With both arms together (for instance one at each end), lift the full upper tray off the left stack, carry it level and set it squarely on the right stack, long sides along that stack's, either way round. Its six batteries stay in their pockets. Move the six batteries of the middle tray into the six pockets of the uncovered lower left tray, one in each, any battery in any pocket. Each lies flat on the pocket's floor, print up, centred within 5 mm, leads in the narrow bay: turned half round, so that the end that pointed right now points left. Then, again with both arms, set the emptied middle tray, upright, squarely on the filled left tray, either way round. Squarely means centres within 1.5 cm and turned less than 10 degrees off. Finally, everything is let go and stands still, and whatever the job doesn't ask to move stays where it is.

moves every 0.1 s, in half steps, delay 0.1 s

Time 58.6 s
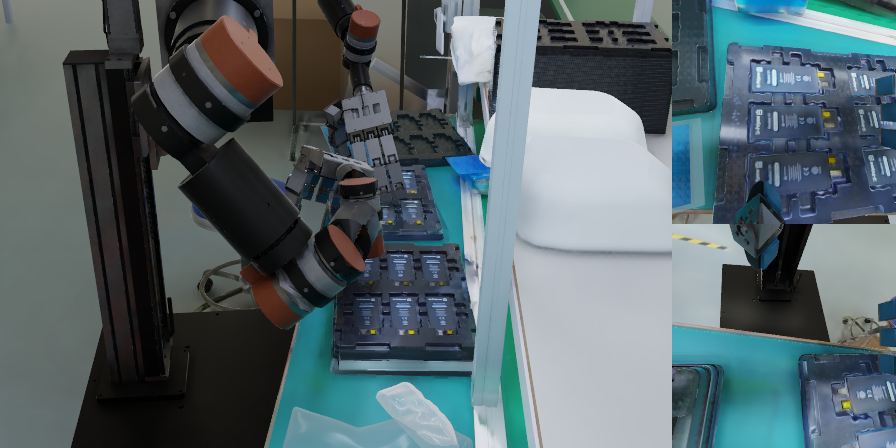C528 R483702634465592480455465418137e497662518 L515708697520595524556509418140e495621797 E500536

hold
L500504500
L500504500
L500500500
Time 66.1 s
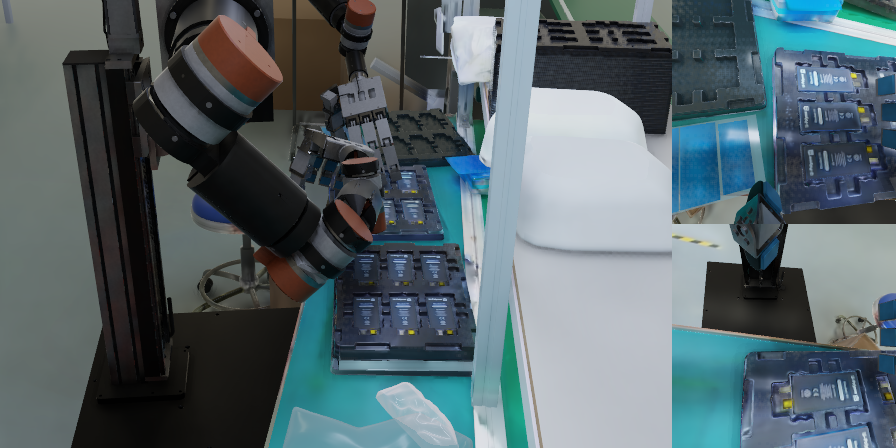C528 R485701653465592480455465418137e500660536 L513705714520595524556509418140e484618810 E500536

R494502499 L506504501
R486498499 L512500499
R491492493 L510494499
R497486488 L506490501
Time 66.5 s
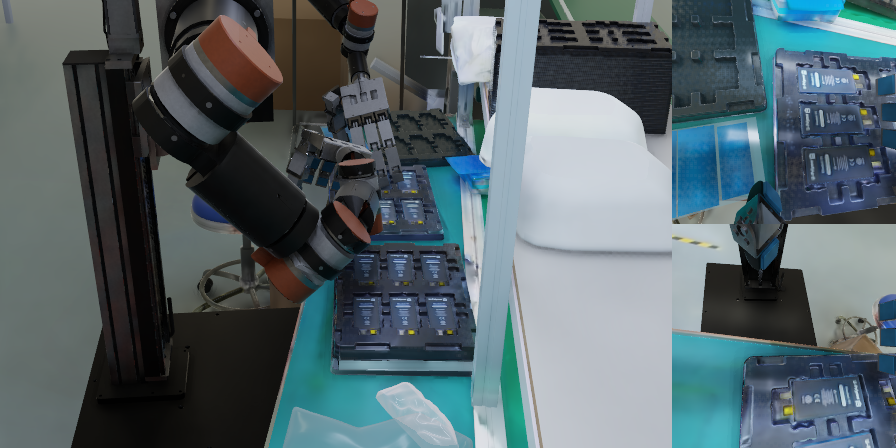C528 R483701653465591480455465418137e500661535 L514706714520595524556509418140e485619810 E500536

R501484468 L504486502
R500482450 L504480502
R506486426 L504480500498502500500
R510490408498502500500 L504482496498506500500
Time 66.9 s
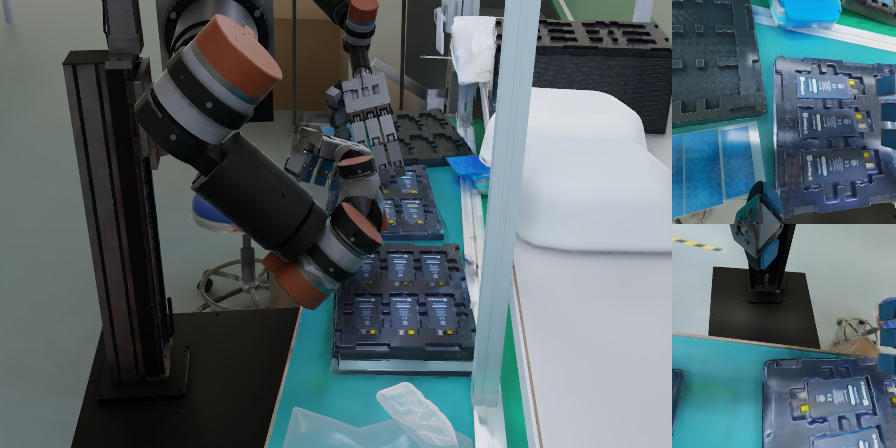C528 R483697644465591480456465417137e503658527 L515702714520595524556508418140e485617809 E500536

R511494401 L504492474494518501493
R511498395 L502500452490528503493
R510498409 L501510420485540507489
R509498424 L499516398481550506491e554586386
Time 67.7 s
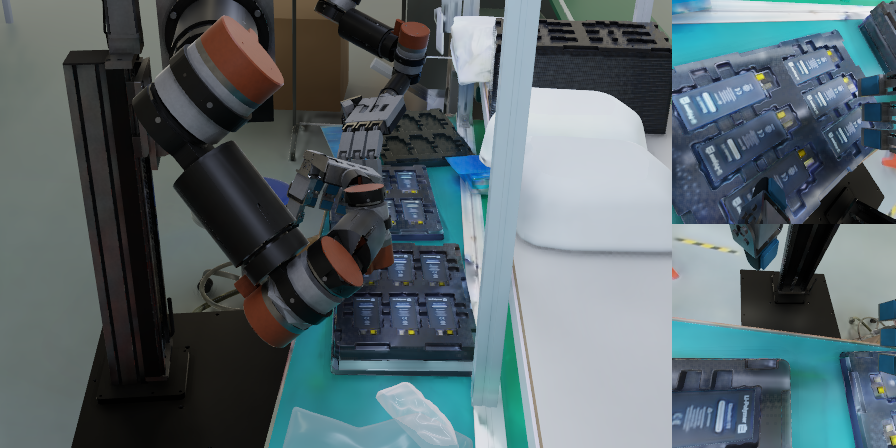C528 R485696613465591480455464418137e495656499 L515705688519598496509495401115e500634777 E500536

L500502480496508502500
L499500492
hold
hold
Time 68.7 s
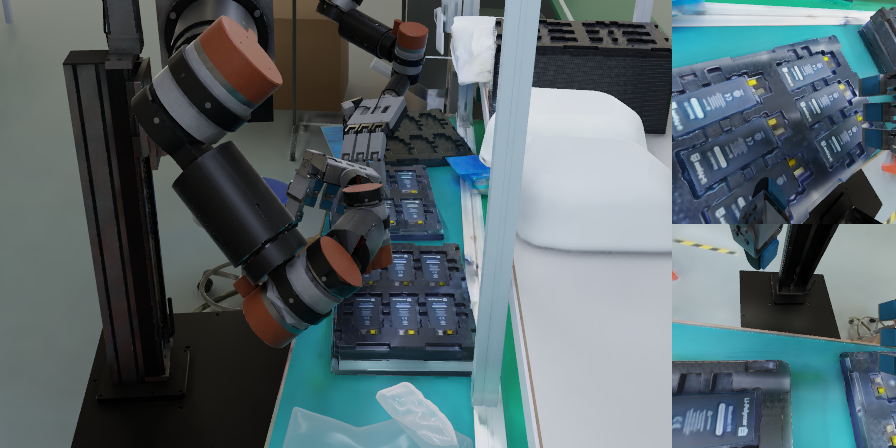C528 R485696615464591480454464419137e496656500 L516703686520598501518497402118e500633780 E500536

R480502567 L502486546519450493512
R486506571 L501492540515458493513
R492508570 L501498532512466495508e489460537
R500508550 L500504522508478497506
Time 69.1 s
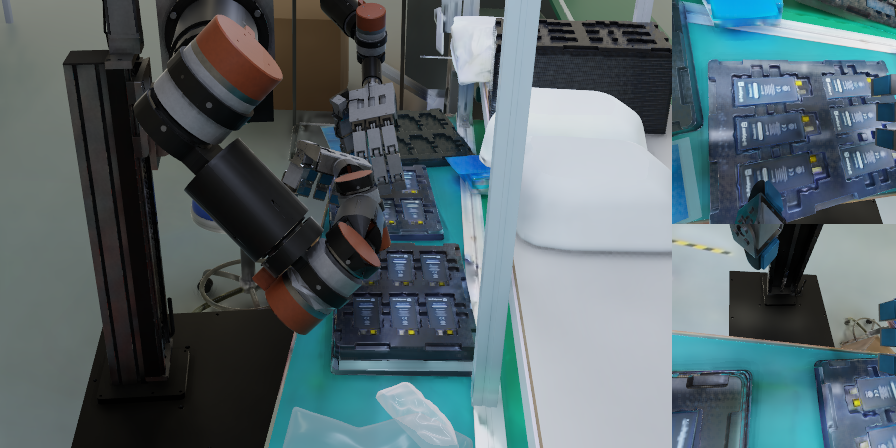C528 R482696628464591480455464419137e502656511 L517702694521596519550507414135e495623797 E500536

R505508531 L499508512504490496500
R505504512 L500506504
hold
hold
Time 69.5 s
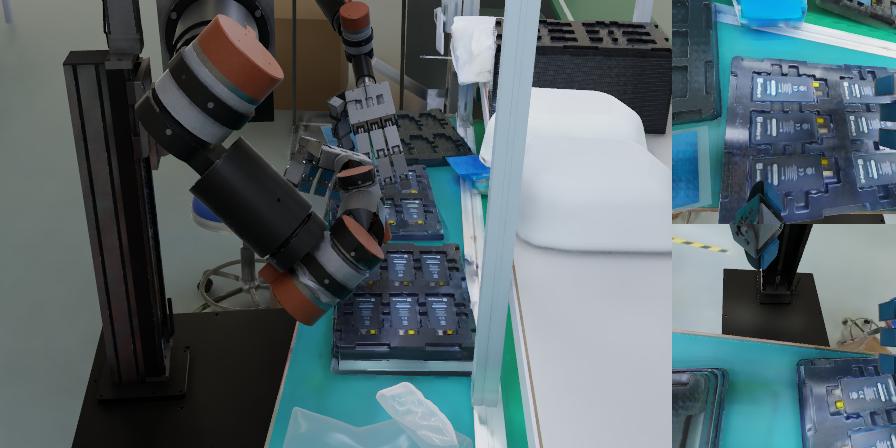C528 R482698634465591479455464418137e503657517 L517703697520595524557508418138e494621799 E500536

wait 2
R500502502 L498500500
R502504502 L498502500
R502504502 L498502500
R502504504 L496504500
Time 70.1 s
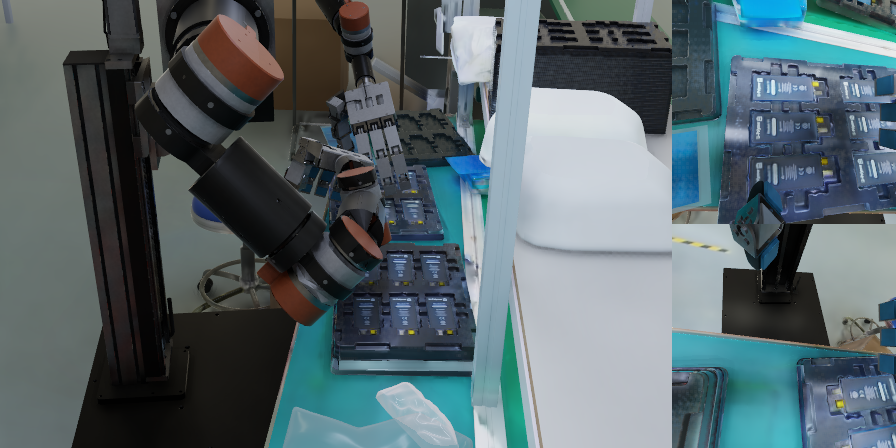C528 R483698634465591479455464418137e503658518 L516703697521595524557508418138e494621799 E500536

R500504504 L496504502
R500504504 L496504502
R502504502
R502502502 L498502500
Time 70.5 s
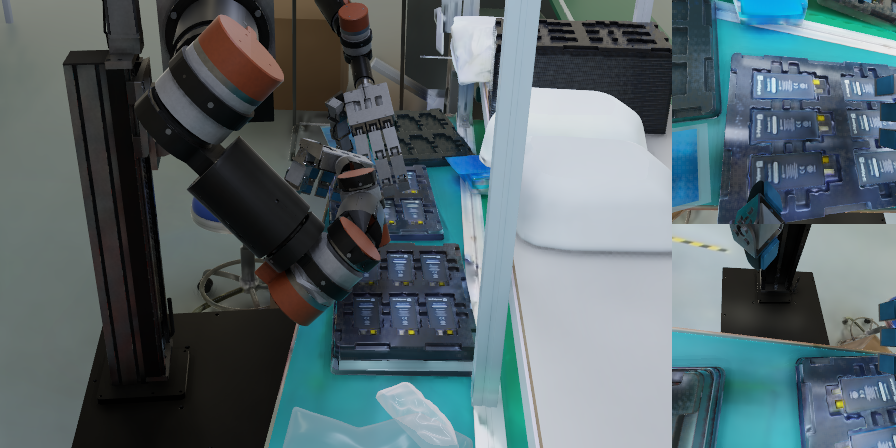C528 R483699635465591479455464418137e502658518 L516703697520595524557508418138e493621799 E500536

R502502504 L496502500
R502504504 L496504500
R500504502 L496504500
R500504502
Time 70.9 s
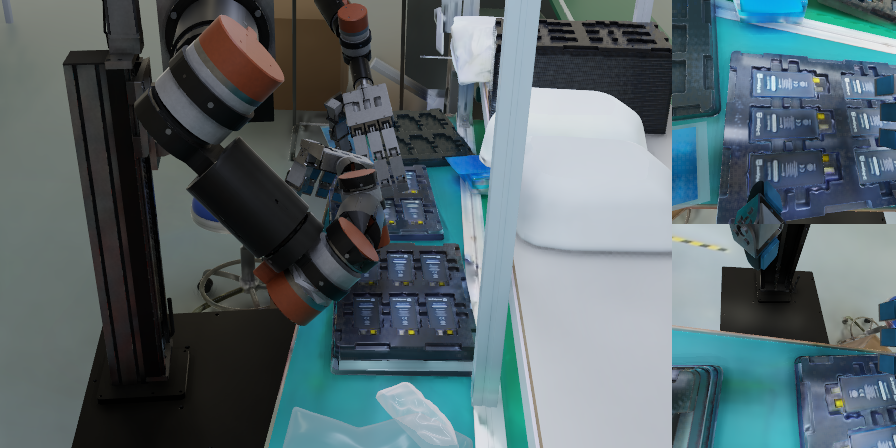C528 R483700635465591479455464418137e501659519 L515704697521595524557508418138e493622799 E500536

R500504502 L498504500
R500504502 L498506500
R500504500 L500504500
R500504500 L500504500
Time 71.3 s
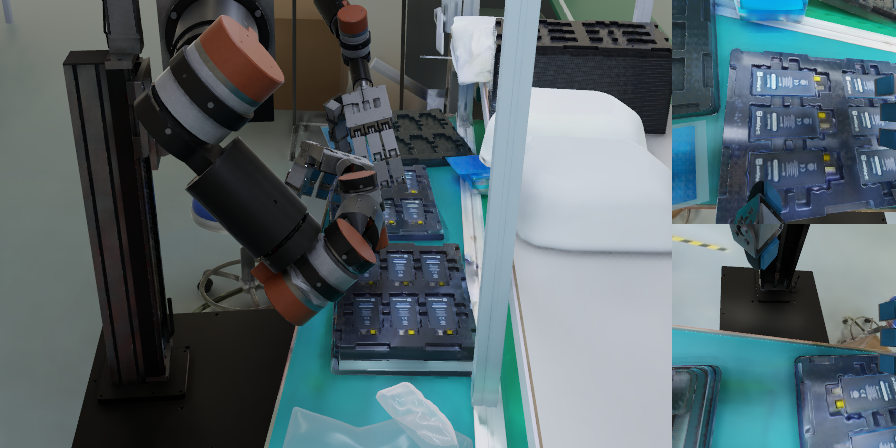C528 R483700636465591479455464418137e500660519 L515705697520595524557508418138e493622799 E500536

R500504500 L500504500
R500504500 L500504500
R500504500 L500504500
R500504502 L498504500
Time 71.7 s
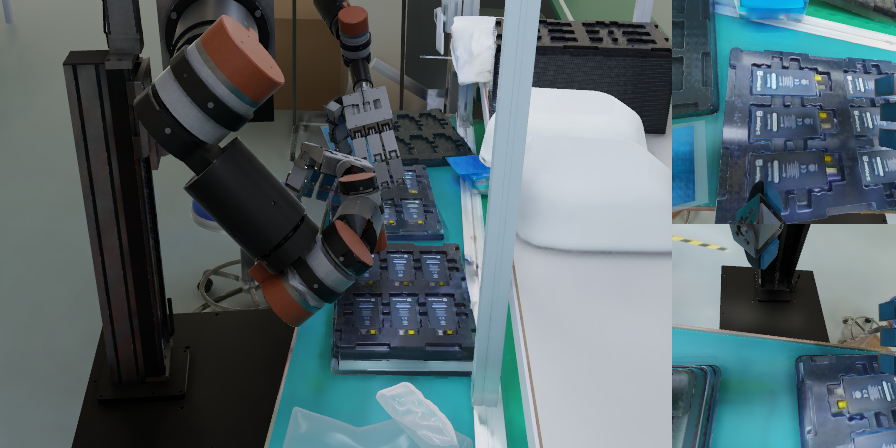C528 R483701636465591479455464418137e500660519 L515705697520595524557508418138e493623799 E500536

R500504502 L498504500
L500504500
R500504500 L500504500
R500504500 L500504500
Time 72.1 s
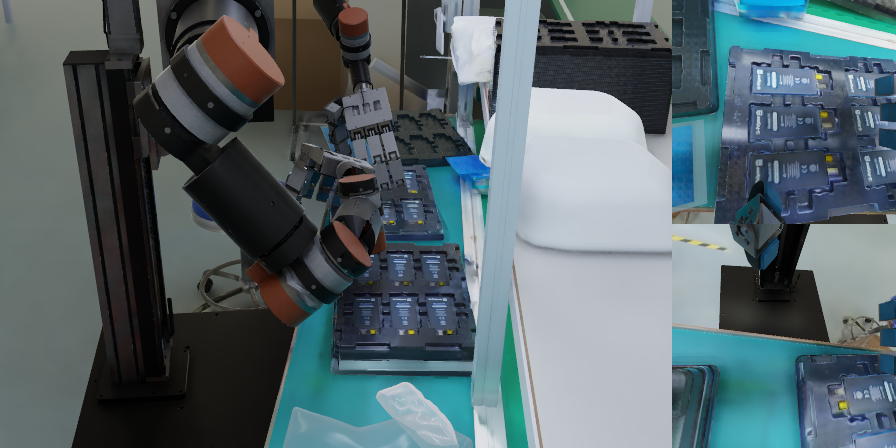C528 R483702636465591479455464418137e499661520 L515706697520595524557508418138e493624799 E500536

R500504500 L500504500
L498504500
R500504500 L498504500
R500500500 L500500500
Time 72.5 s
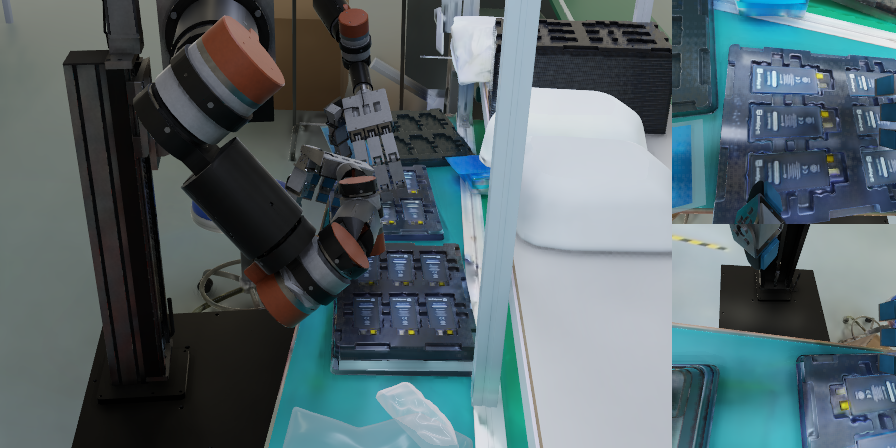C528 R483703636465591479455464418137e498661520 L515707697521595524557508418139e492624799 E500536

R500500500 L500500500
hold
hold
hold
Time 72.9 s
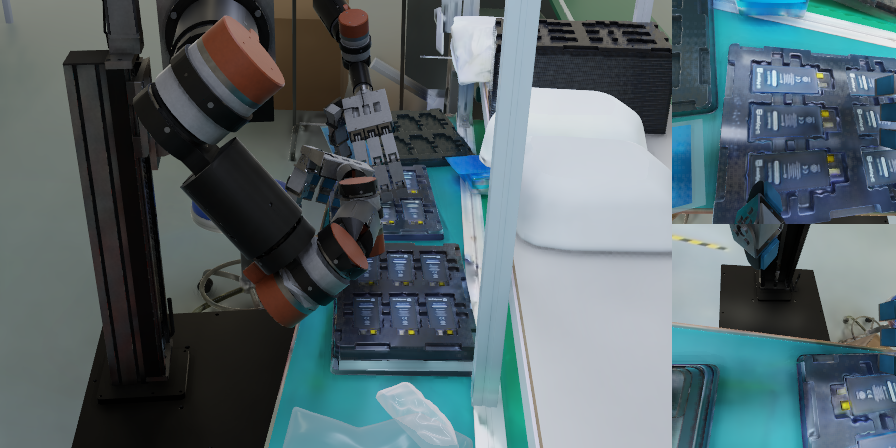C528 R483703636465591479455464418137e498662520 L515707697520595524557508418139e492624799 E500536

R498502500
R498504500
R500504500
R500504500
R500504500
R500504500
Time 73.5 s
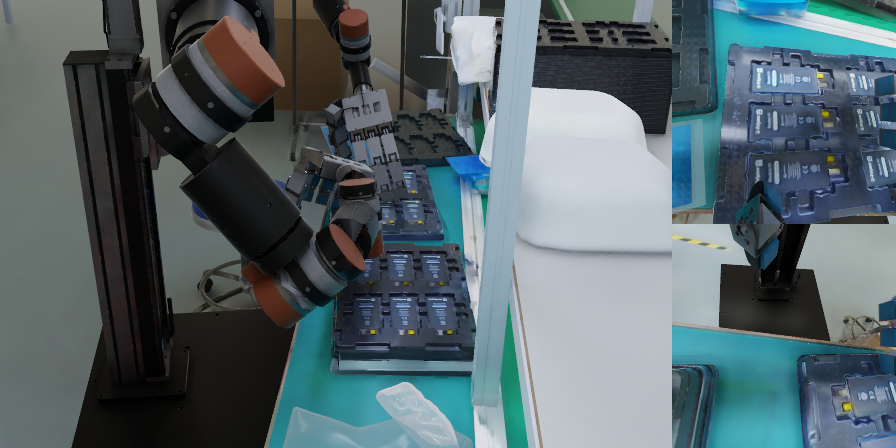C528 R483704636465591479455464418137e497662520 L515707697521595524557508418139e492624799 E500536

R500500500
hold
hold
hold
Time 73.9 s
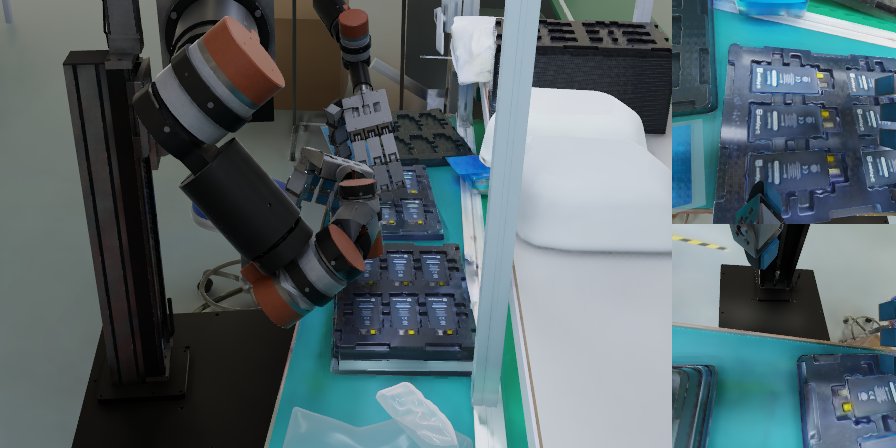C528 R483704636465591479455464418137e497662520 L515707697521595524557508418139e492624799 E500536

hold
L500498500
L500496500
L500496500
L500496500
L500498498
L500498496
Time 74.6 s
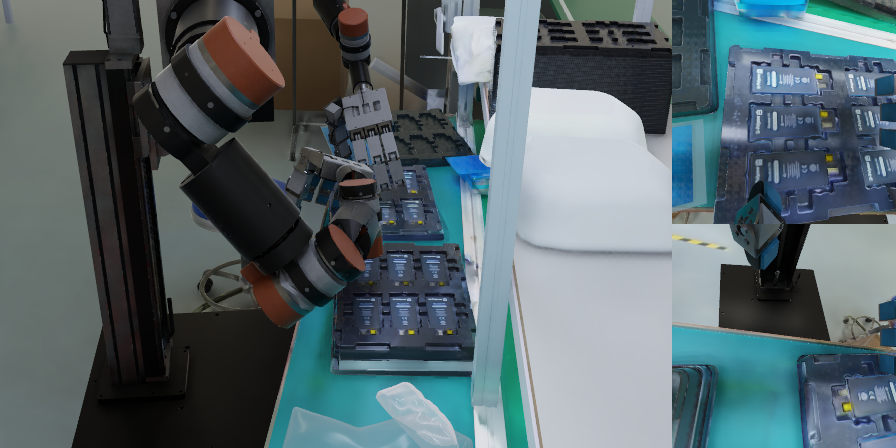C528 R483704636465591479455464418137e497662520 L515706697521595524557508418139e493624799 E500536

L502500496
L502500496
hold
L500500498
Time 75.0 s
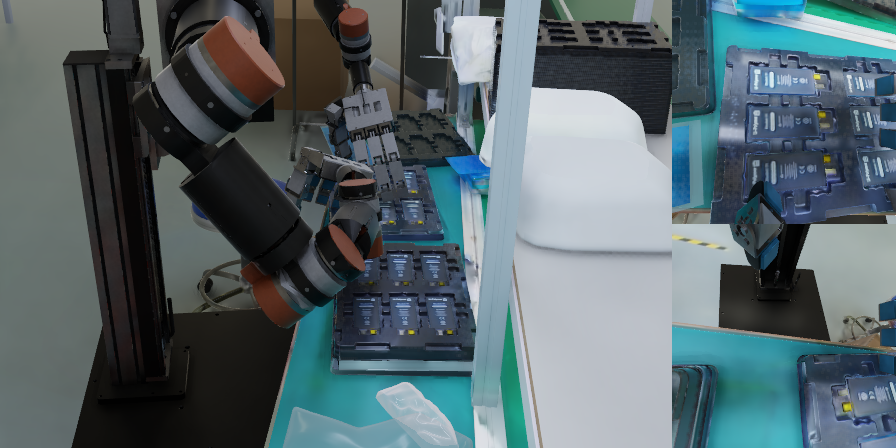C528 R483704636465591479455464418137e497662520 L515706696521595524557508418139e493624798 E500536

L500502500
L500504500
L500504500
L500504500
hold
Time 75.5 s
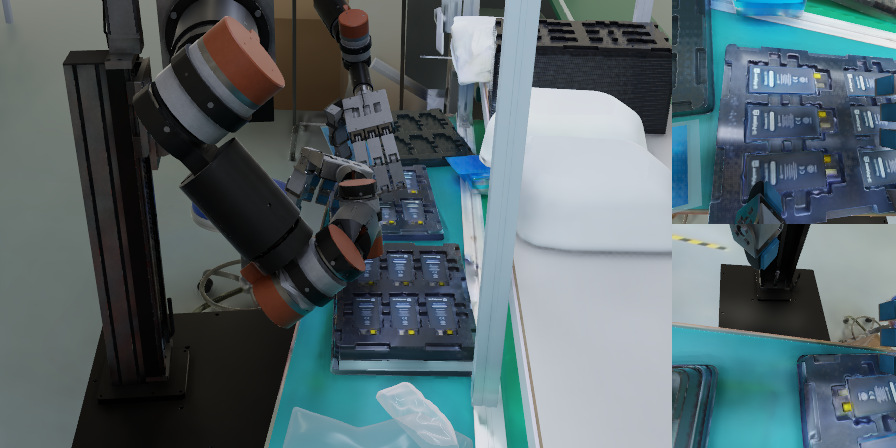C528 R483704636465591479455464418137e497662520 L515707696521595524557508418139e493624798 E500536

L502502500
L502504500
L500504500
L500504500
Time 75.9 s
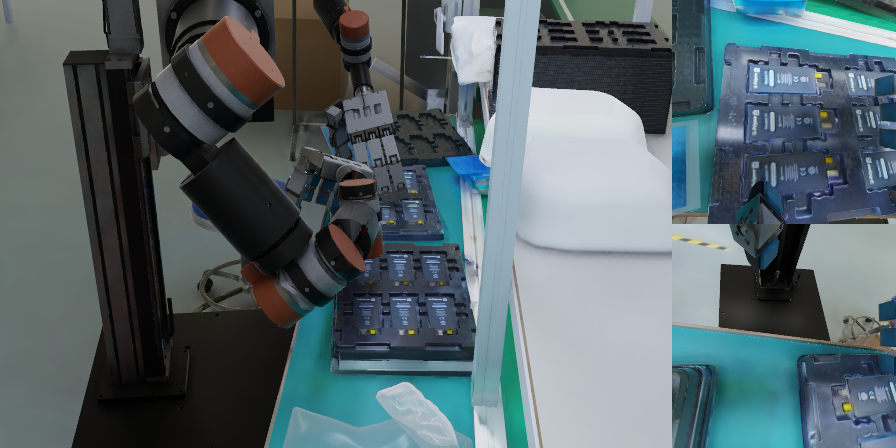C528 R483704636465591479455464418137e497662520 L515708696521595524557508418139e493625798 E500536

hold
L500502500
L500504500
L500504500
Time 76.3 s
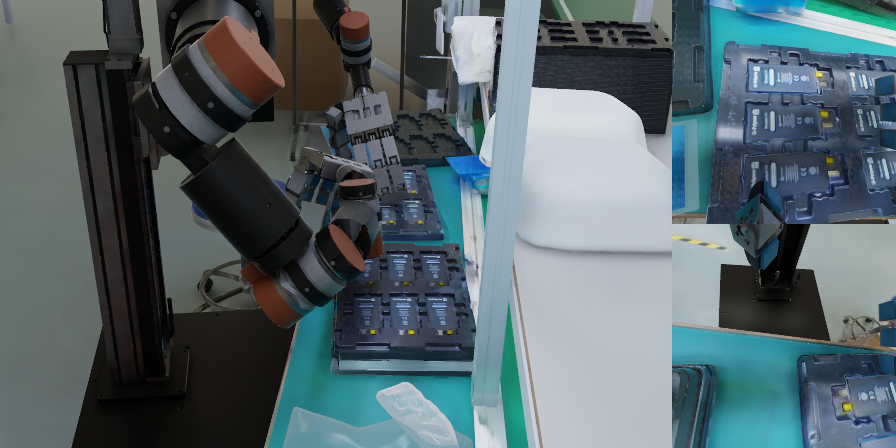C528 R483704636465591479455464418137e497662520 L515708696521595524557508418139e493626798 E500536

L500500500
hold
hold
L500498502
L500496502
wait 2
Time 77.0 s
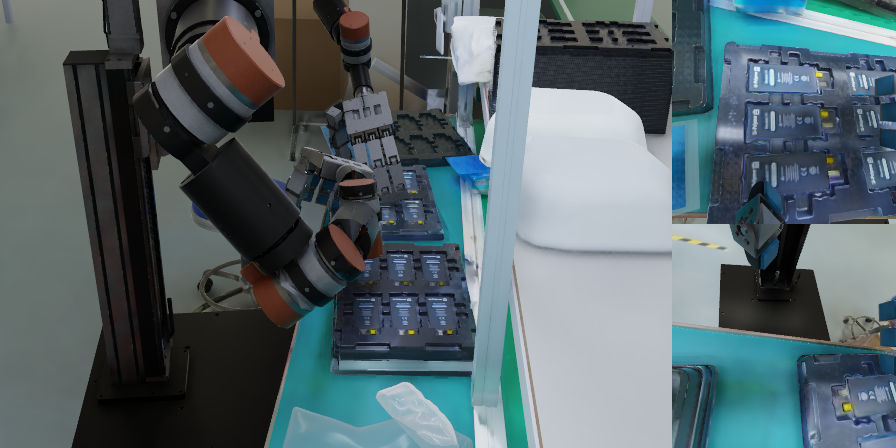C528 R483704636465591479455464418137e497662520 L515708696521595524557508418139e493626798 E500536

hold
R504500500 L496500500
R508500499 L490500497
R508500499 L490500499
R508500501 L494500499
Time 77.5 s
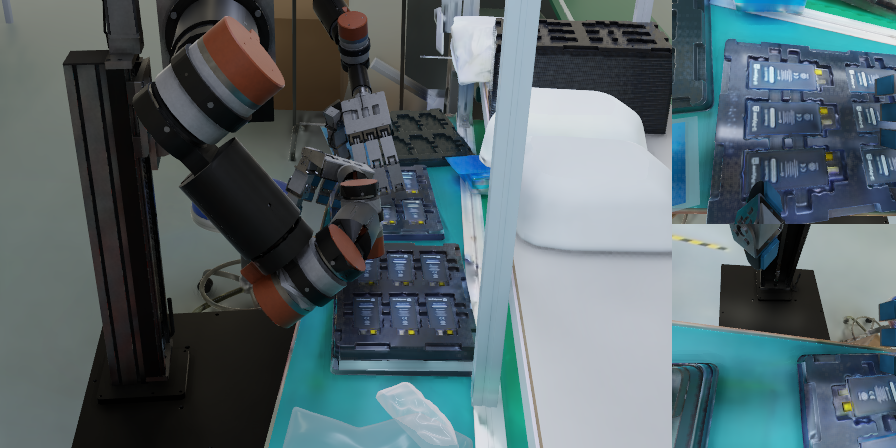C528 R484704635464591479455464418137e497662520 L514708696520595524557508418139e493625798 E500536

R506500501
R504500500
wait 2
R504498500 L498498500
R504494500 L496494500
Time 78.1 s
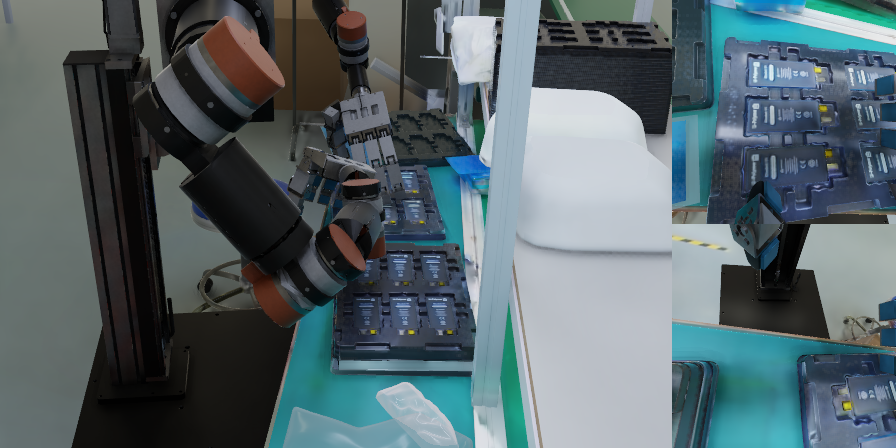C528 R484703636464591479456464418137e497662520 L514708696521595524557508418139e493625798 E500536

R502490500 L496490500
R502486500 L498486500
R504482500 L498482500
R504482500 L498482500
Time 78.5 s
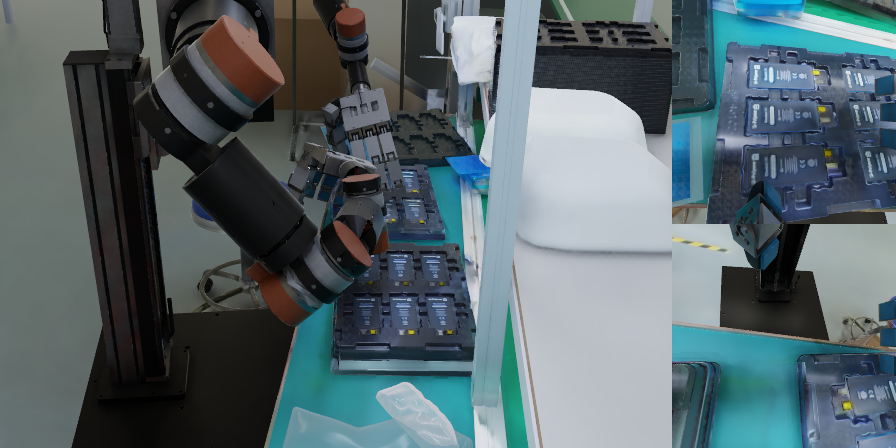C528 R484701636464591479456464418137e499661520 L514706696521595524557508418139e493623799 E500536

R503490506 L497490508
R501498514 L499498514
R500500528 L500500526
R499500536 L501500536
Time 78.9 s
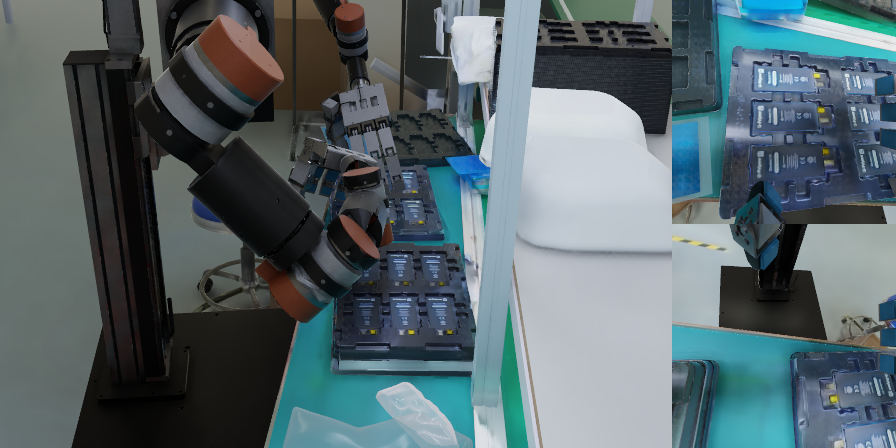C528 R485699638465591479455464418137e502659522 L513704698521595524556508418139e492621801 E500536

R498500542 L500500544
R498500546 L500500548
R498500546 L500502544
R498500542 L501502540
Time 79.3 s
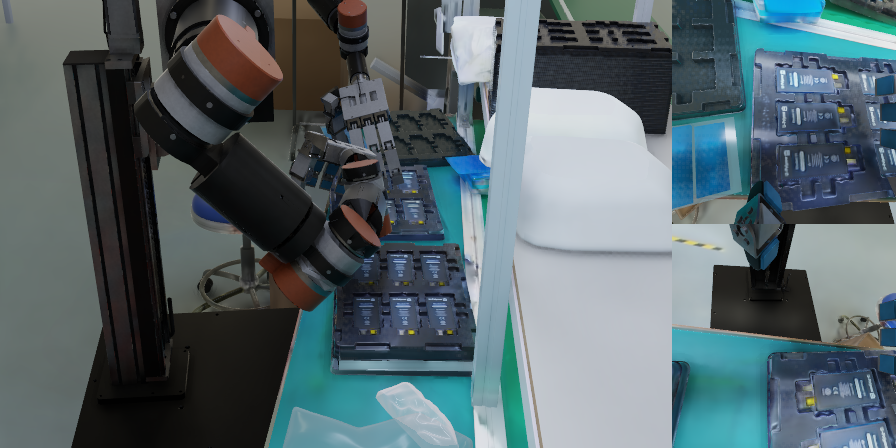C528 R485699647465591479455464418137e503659530 L513704707521595524556508418139e486622807 E500536

R497498530 L499500530
R498498520 L500500520
R499504510 L501504510
R500508504 L500510504
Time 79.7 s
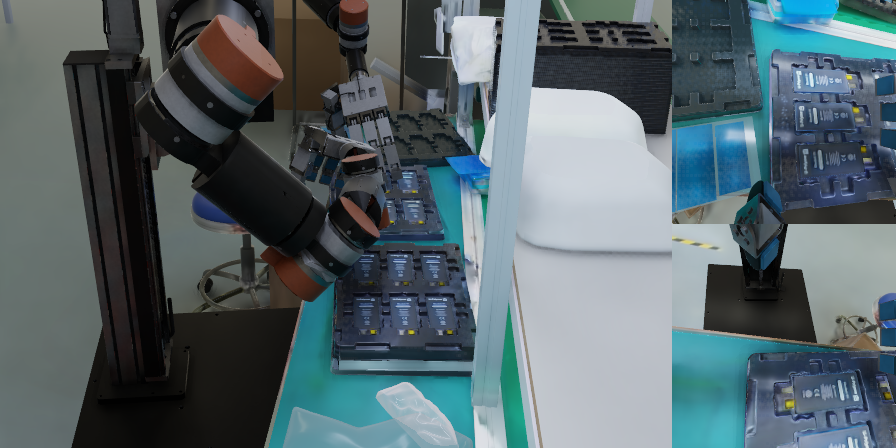C528 R485700652465591479455464418137e502659536 L513704713521595524557508418139e482622810 E500536

R500508500 L500510500
R500506500 L500506500
R492502501 L506502499
R484500501 L514500499
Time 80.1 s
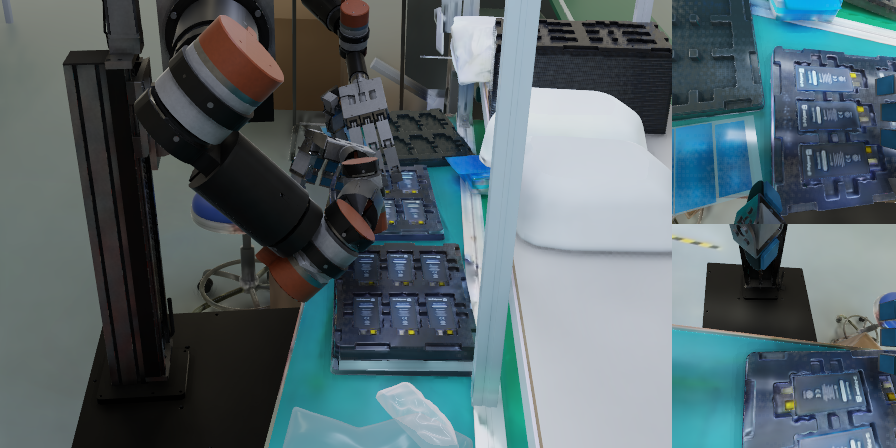C528 R485701653465591479455464418137e501660536 L513706713521595524557508418139e482623810 E500536

R489494493 L512494499
R497486488 L506490501
R501484468 L504486502
R500482450 L504482502
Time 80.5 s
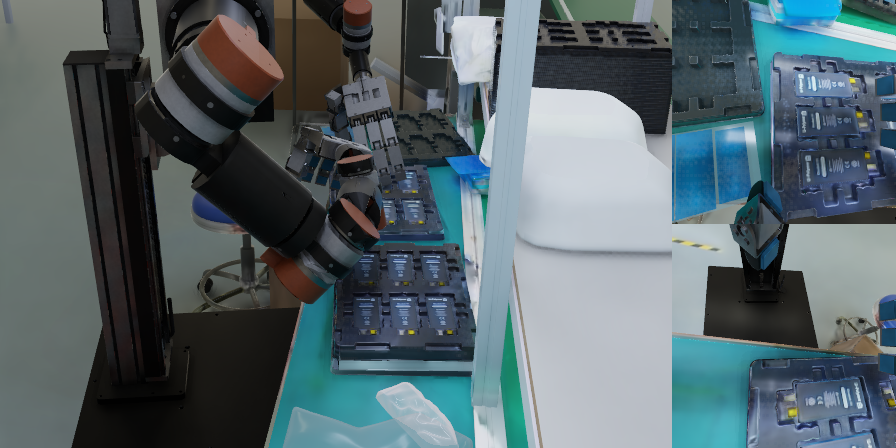C528 R483699650464591480455464418137e503659533 L515704713520595524557508418139e483622810 E500536

R506486426 L504480498498504500500
R508490406 L504482496498508500500
R511496397 L504492474494518501494e522508476
R511498395 L500500452490528503494
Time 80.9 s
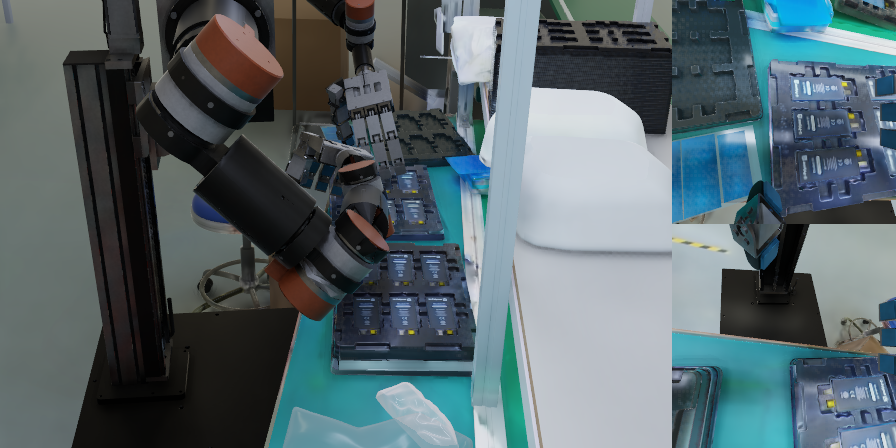C528 R483696634465591479455464418137e504656517 L516701712521595521552507415139e484622808 E500536

R510498409 L499508420485540507488
R509500422500504500500 L499514398483550509491
R505500446 L499514398483546507492
R503500464 L498512407483542507495
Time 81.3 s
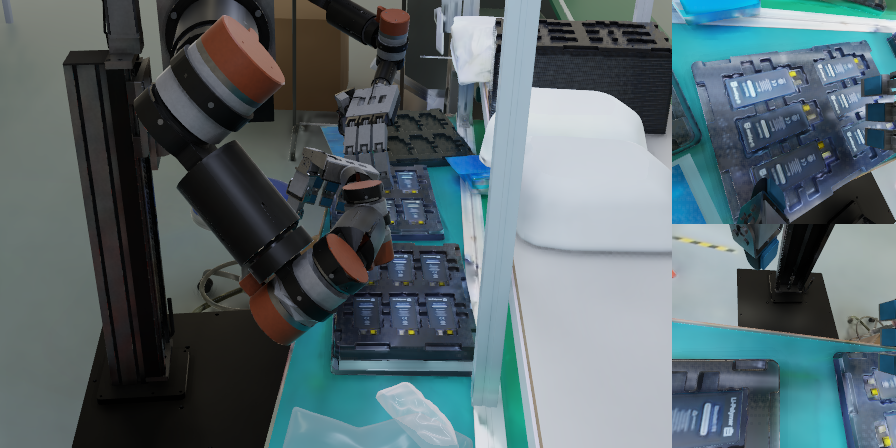C528 R485696616465592480454465418137e497656501 L516703695521598504522499403120e495631790 E500536

R501498484 L498508434488530505494
L498502452492518503500
L500502478498508502500
L499500492
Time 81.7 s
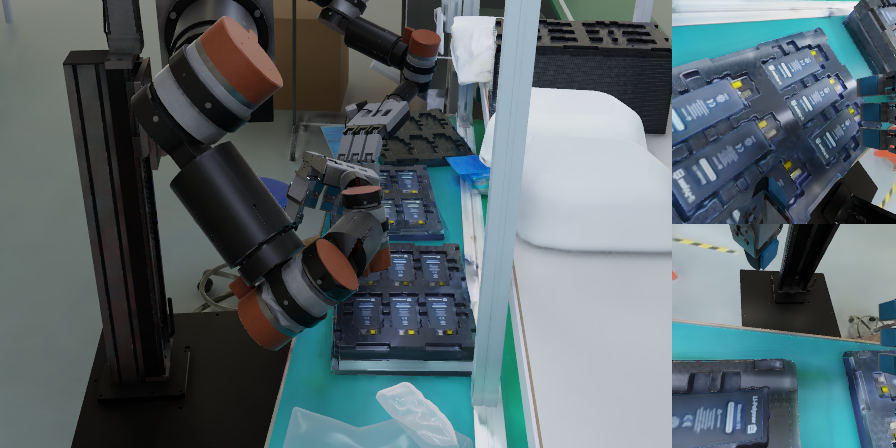C528 R485696612465591480453464419137e493656497 L516705683518598493502492400113e502637768 E500536

hold
hold
hold
L502498506502494498500
L503496512504488498500
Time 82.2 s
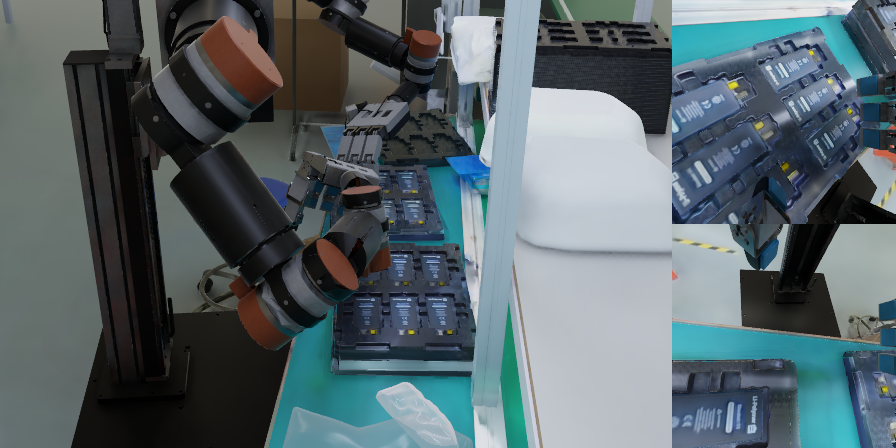C528 R485696612465591480454464419137e494656497 L516705682518598493503493400113e502636769 E500536

R495500514 L502492526508476497511
R490500525 L503488532512464495511
R484500549 L502488544517456493516
R478502570 L504488548517450493512
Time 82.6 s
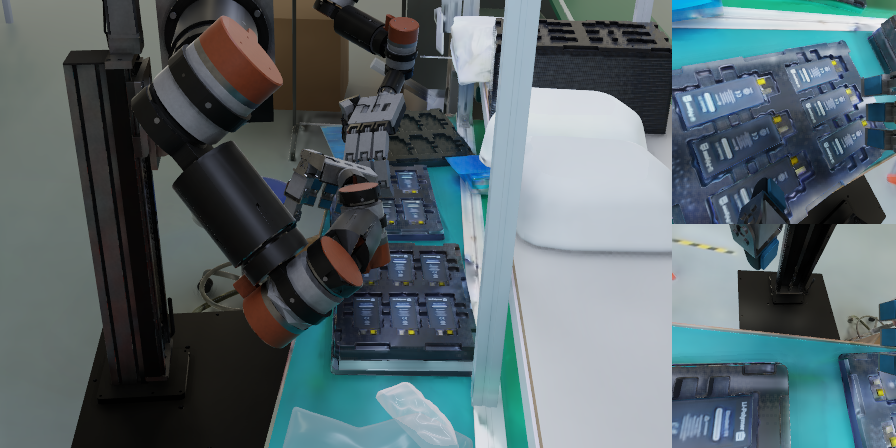C528 R484696616464591480453464419137e496656500 L517703687521598505526500403123e498632785 E500536

R484504575500496500500 L502494544515458493513
R492508572 L501500536512466495508
R502508552 L500504522508478497506
R509506531 L499508514504490496500
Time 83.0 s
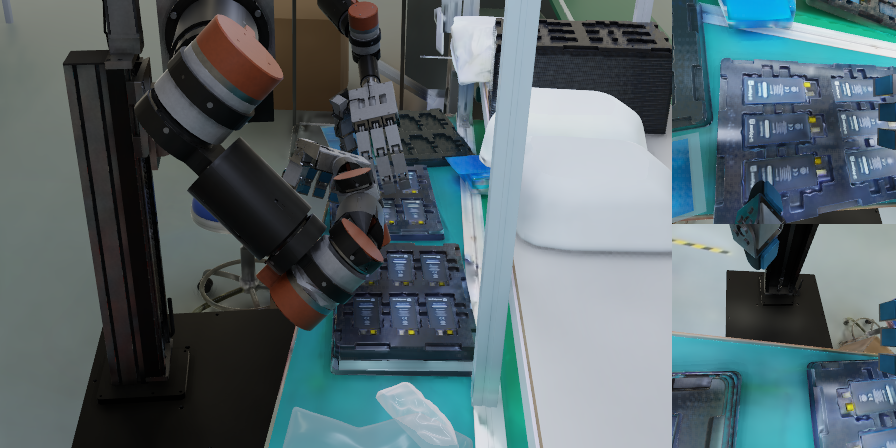C528 R482697631465591479455464418137e503656514 L517702696520596521554507416137e494623798 E500536

R507504515 L499504506
R500500504
hold
hold
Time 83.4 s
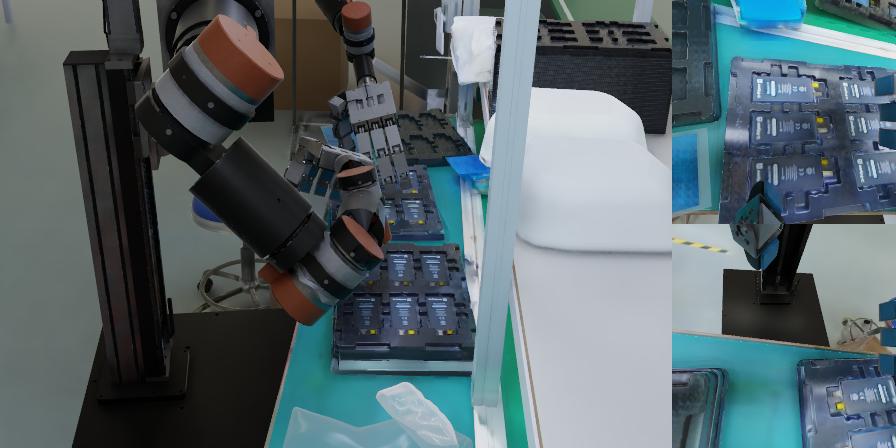C528 R482698634465591479455464418137e503658517 L517703697521595523556508418138e493621799 E500536

hold
R502508504 L498506498
R503514508 L496512496
R503514510500502500500 L495514493502500502500
R503512508 L493514493
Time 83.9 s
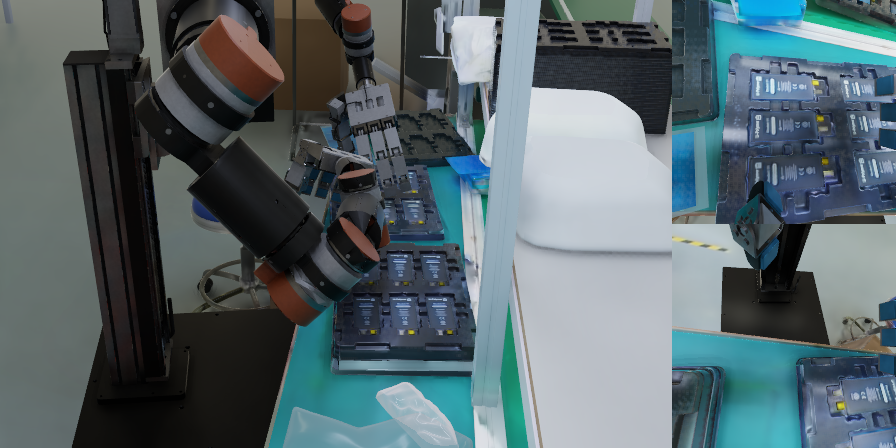C528 R483700635465591479455464418137e501659518 L517704696521595524556508418138e493622799 E500536

R502514504 L494516497
R502518502 L496518500
R500514500 L498514500
R500508500 L498510500
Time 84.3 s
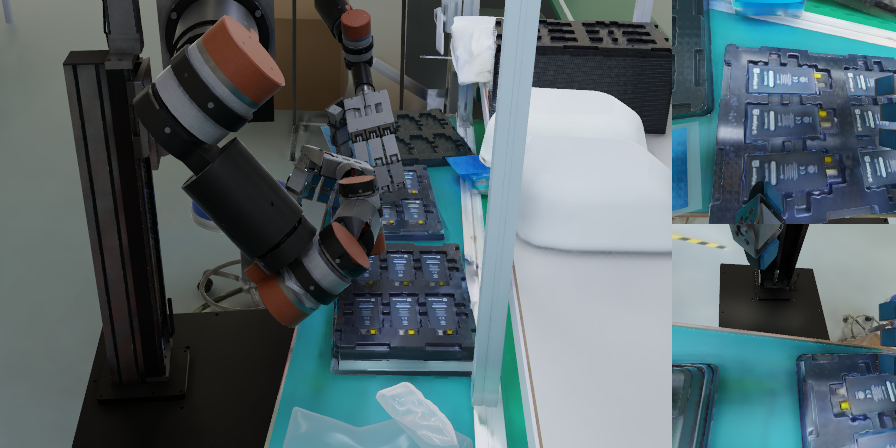C528 R484703636465591480454464418137e498661520 L516707696520595524556509418138e493624798 E500536

R500504500 L500504500
hold
hold
hold
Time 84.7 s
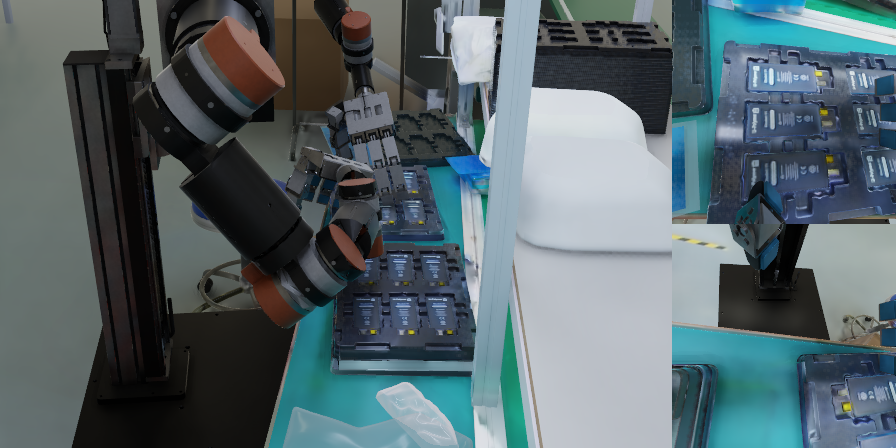C528 R484704636465591480454464418137e497662520 L515708696520595524556509418139e493625797 E500536

R506500501 L496502500
R510500501 L494502499
R510500501 L492500499
R508500501 L492500499
R506500501 L494502501
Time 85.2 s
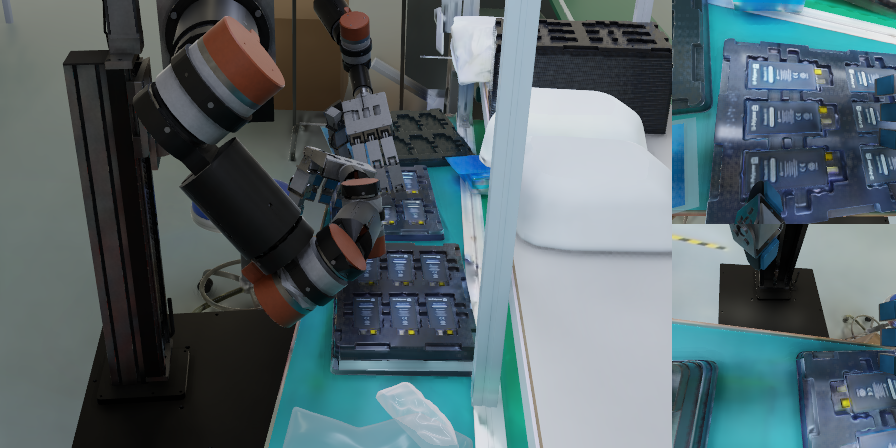C528 R485703636465591480455464418137e497662520 L514708696520595524556509418139e493625798 E500536

L498500502
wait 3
L496502500
R504502500 L496502500
R504502500
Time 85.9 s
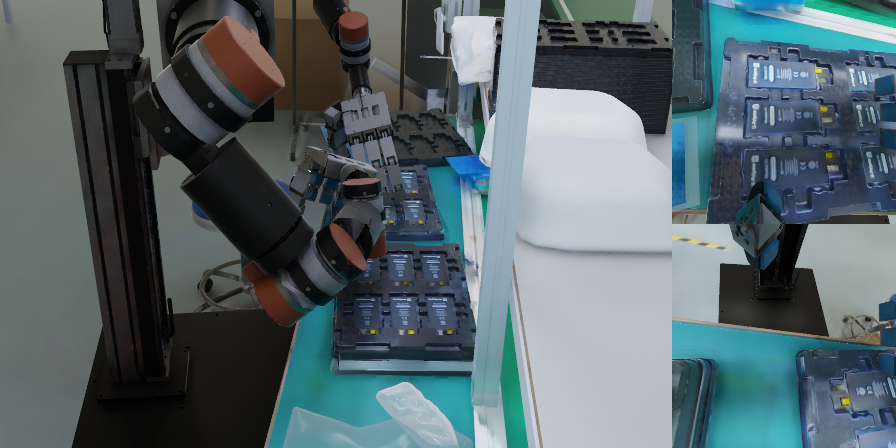C528 R485703636464591480455464418137e497662520 L514708696521595524556509418139e493625798 E500536

hold
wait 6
R504498500 L498498500
R504494500 L498496500
R502494500 L498494500
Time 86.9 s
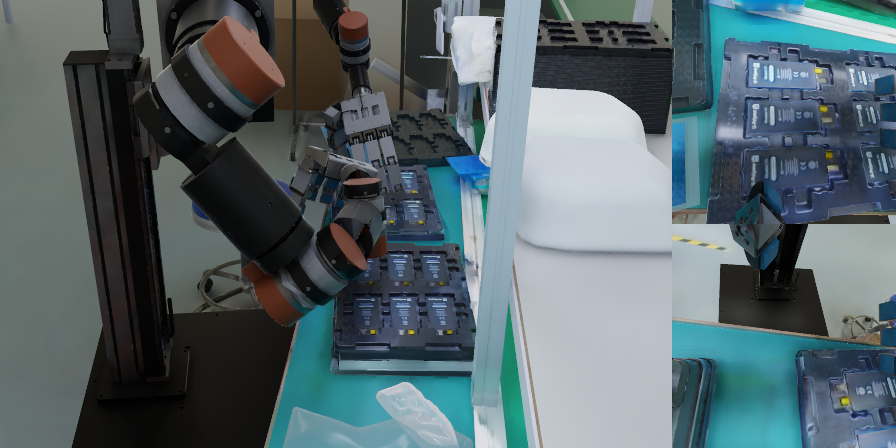C528 R485703636464591480455464418137e498662520 L514708696521595524556509418139e493625798 E500536

R502494500 L496494500
R502496498 L496496500
R504500498
hold
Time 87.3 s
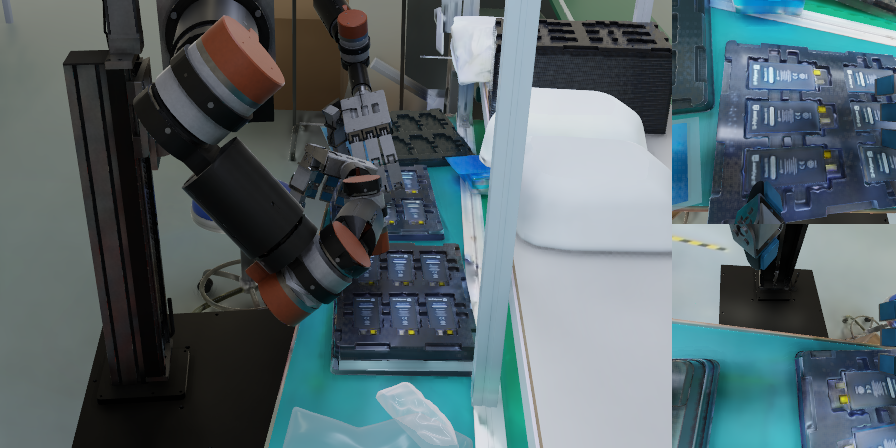C528 R485702636464591480455464418137e499661520 L514707696521595524556509418139e493624798 E500536

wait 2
R502496500 L498496500
R502492500 L498492500
R504488500 L498488500
R504484500 L498484500
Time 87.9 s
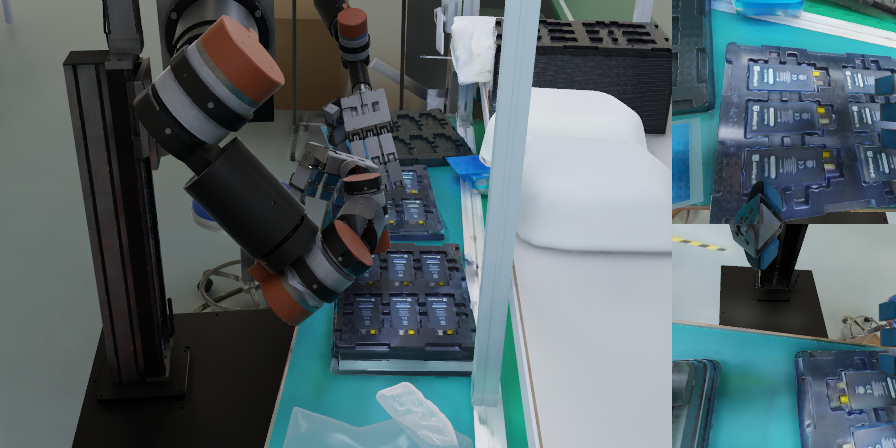C528 R485701636464591480455464418137e500660520 L514706696521595524556509418139e493623798 E500536

R503490508 L497490508
R503498514 L499496514
R502500526 L498500526
R501502536 L497500536
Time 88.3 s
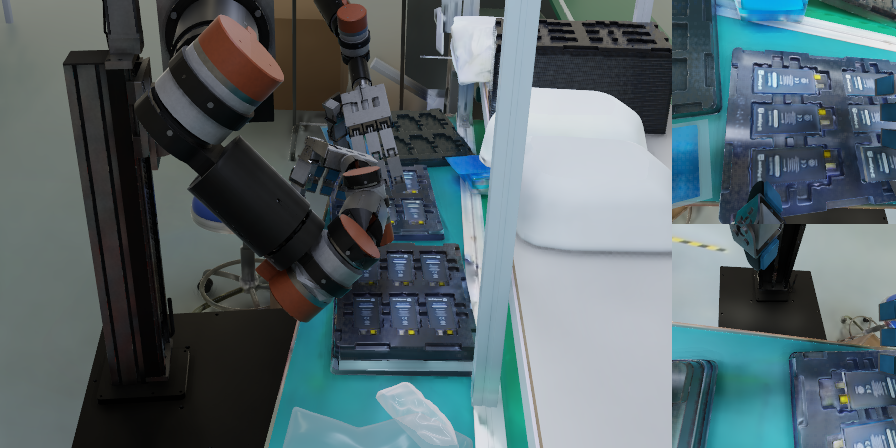C528 R485699638464591480455464418137e502659522 L514704698521595524556509418139e492621800 E500536

R502502542 L496502544
R502500546 L498502546
R502500544 L498502544
R502500542 L497500540
